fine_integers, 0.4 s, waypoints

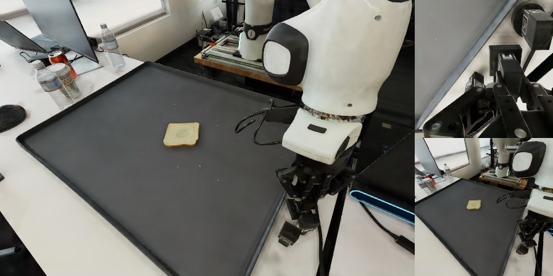R 631 410 72, 16 13 -98, -59 80 0, 20. Camera 878 372 463, -54 -43 -73, -57 82 -6
63098,41000,7241,-9194,27946,1034,2041

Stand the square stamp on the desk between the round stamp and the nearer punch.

63001,40923,6363,-9233,27933,1031,40
